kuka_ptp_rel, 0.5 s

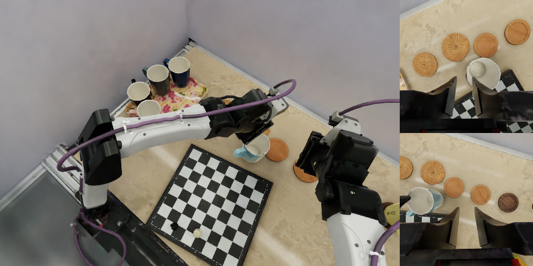R joints 22 110 97 -30 4 2, 483 -118 180, 69 21 -69, 30 -95 1, 34. L joints -29 117 100 -31 -6 -5, 470 63 139, 63 -23 -74, -36 -93 -2, 34. Camera 142 -1 762, 32 27 -91, 62 -78 -1

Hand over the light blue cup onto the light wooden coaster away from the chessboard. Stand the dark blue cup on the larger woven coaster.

R: PTP_REL {A1 7.72, A2 5.37, A3 6.88, A4 -3.43, A5 7.29, A6 7.46}
R: GRIP(34.4)
L: PTP_REL {A1 6.69, A2 -2.20, A3 3.03, A4 -4.94, A5 4.93, A6 4.74}
L: GRIP(34.3)
